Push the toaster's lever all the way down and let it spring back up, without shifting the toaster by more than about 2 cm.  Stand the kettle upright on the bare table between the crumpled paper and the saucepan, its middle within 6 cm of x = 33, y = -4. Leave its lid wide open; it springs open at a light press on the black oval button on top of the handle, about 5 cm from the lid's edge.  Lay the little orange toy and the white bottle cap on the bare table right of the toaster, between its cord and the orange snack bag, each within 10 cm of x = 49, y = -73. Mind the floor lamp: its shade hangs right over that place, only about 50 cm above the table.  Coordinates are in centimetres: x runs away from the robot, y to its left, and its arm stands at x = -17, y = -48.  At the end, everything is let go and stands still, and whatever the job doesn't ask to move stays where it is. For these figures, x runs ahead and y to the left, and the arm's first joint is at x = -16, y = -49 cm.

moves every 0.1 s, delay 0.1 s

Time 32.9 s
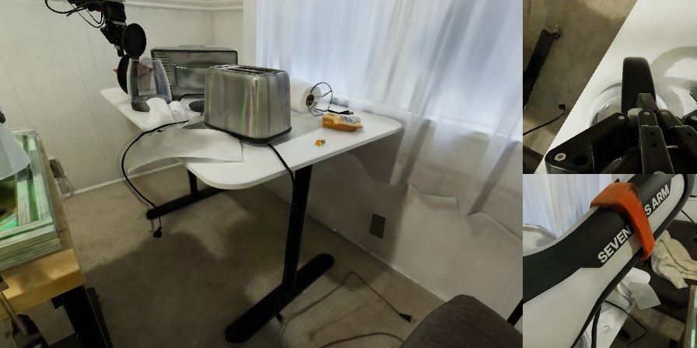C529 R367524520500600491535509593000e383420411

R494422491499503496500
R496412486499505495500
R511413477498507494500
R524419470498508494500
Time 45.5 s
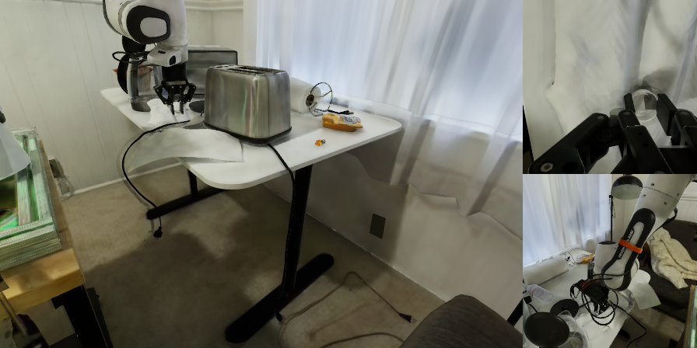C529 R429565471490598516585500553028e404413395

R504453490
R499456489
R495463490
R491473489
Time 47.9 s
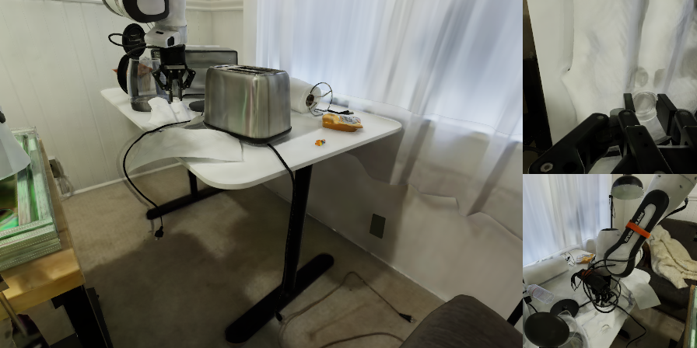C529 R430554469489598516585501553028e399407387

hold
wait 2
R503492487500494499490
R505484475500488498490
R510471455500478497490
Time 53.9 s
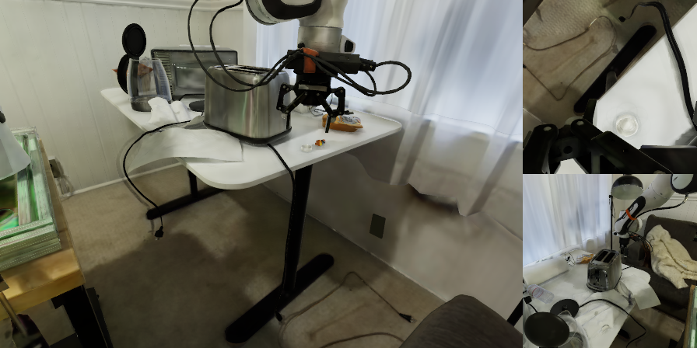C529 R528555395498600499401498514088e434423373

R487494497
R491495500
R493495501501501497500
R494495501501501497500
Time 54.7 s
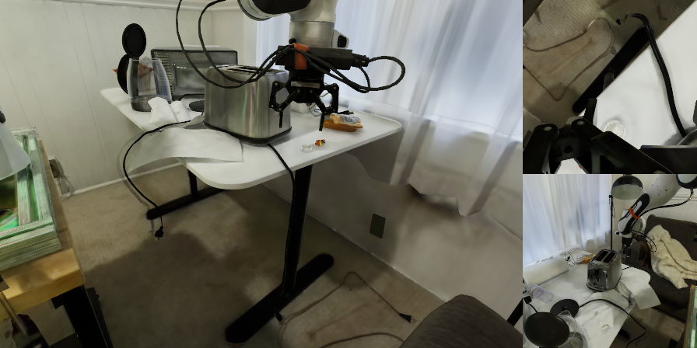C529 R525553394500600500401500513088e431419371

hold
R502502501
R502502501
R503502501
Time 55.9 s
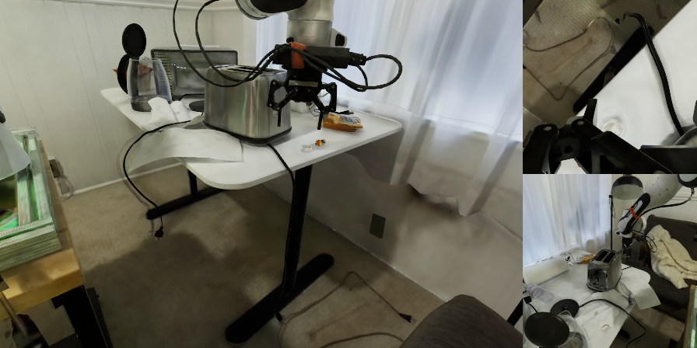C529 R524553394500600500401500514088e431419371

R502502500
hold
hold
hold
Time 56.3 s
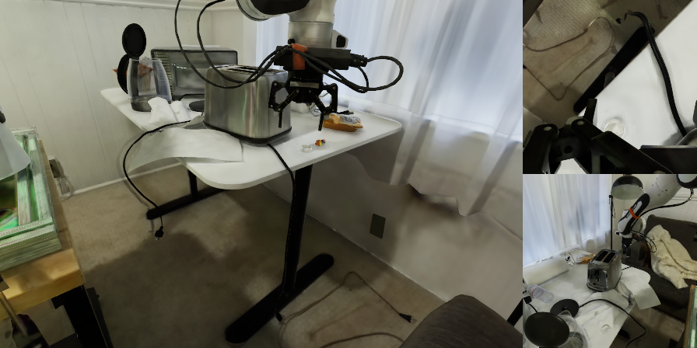C529 R525553394500600500401500514088e431419371

hold
R499499499
R499499499
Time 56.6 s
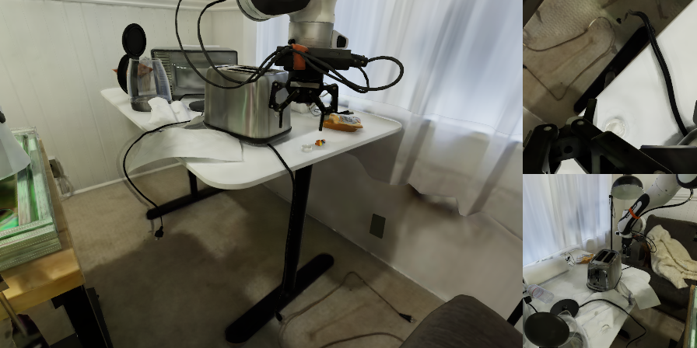C529 R525553394500600500401500514088e431419371

done
